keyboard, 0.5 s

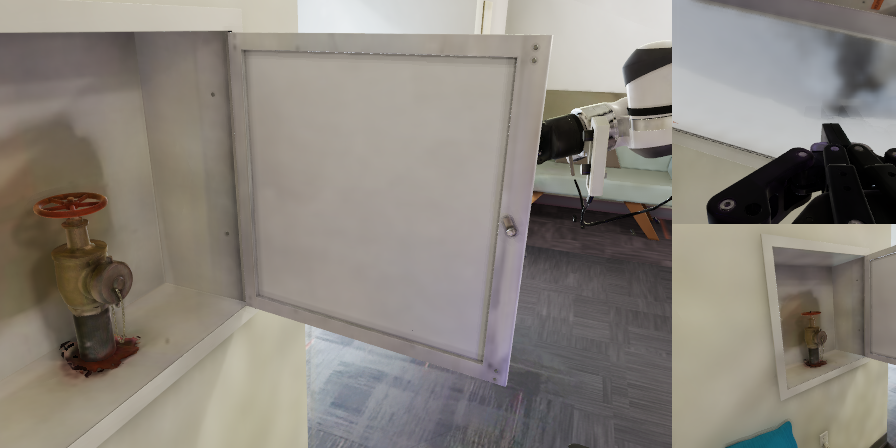R 275 216 944, -97 22 -8, -19 -96 -21, 1. Camera 706, 0 35 94, 100 0 0

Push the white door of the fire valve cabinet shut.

> a55 s78 i1 q6 l10 x1
